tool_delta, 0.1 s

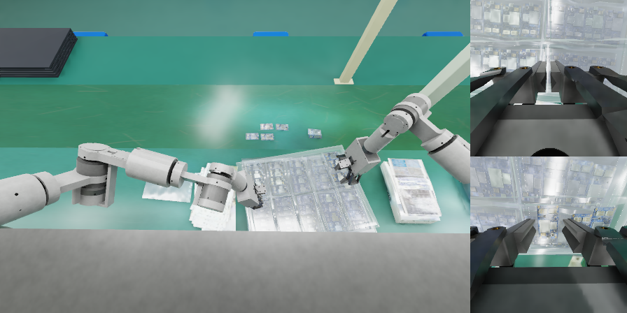R 405 806 332, 1 100 1, -17 0 98, 44. L 83 808 234, 34 94 6, 18 0 -98, 6. Base. Camera 898, -1 89 46, 100 1 0

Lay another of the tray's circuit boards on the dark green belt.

R500499506500500500501 L502505500499500501494 B500500500
